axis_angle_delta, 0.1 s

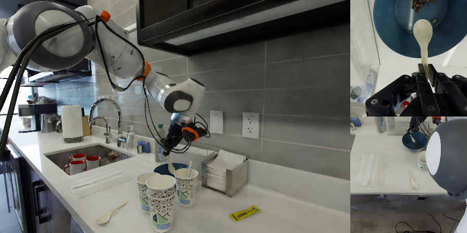R 682 120 140, -2 48 -88, -100 -6 -1, 8. Camera 127 -442 390, 73 67 -11, 67 -74 -2

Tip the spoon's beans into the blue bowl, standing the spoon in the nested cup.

position: -1.6 -1.8 4.0; rotation: 0.99 0.14 -0.07 7.9; gripper: 0.0
